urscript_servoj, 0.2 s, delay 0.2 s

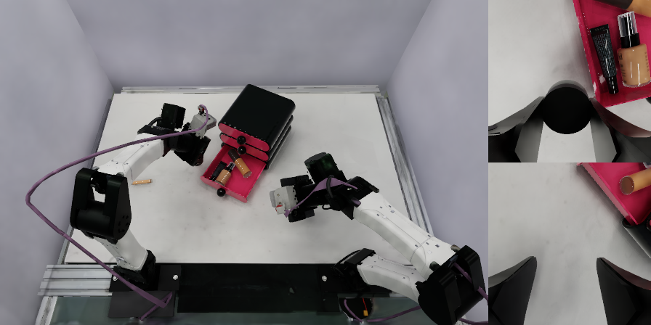R joints 33 62 44 -38 -26 -68, 202 -119 135, 18 65 -74, 90 19 39, 60. L joints -15 97 69 -31 17 24, 374 176 109, 41 -40 -82, -68 -73 1, 47. Camera -163 1 959, 51 2 -86, 1 -100 -2
servoj([0.5818, 1.0883, 0.7677, -0.6700, -0.4565, -1.1925]) # right
rq_move(83) # right
servoj([-0.2574, 1.6934, 1.1995, -0.5418, 0.2960, 0.4180]) # left
rq_move(121) # left

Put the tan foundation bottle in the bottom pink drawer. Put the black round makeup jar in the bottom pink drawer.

servoj([0.5818, 1.0883, 0.7677, -0.6760, -0.4480, -1.1925]) # right
rq_move(81) # right
servoj([-0.2658, 1.6910, 1.1955, -0.5380, 0.2940, 0.4118]) # left
rq_move(252) # left
